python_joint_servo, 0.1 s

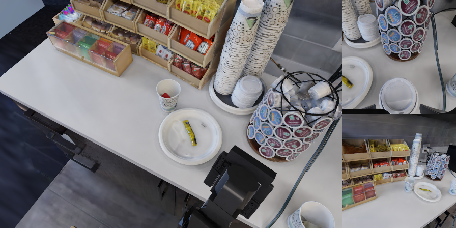R joints -9 75 57 -16 0 0, 375 -60 172, 82 -13 -56, -16 -99 0, 74. Camera 150 -8 769, 46 28 -85, 51 -86 0
arm.servo_j([-0.157, 1.312, 0.996, -0.283, 0.003, 0.002])
arm.gripper.move(0.074)

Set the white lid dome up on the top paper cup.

arm.servo_j([-0.157, 1.213, 1.139, -0.596, 0.001, 0.005])
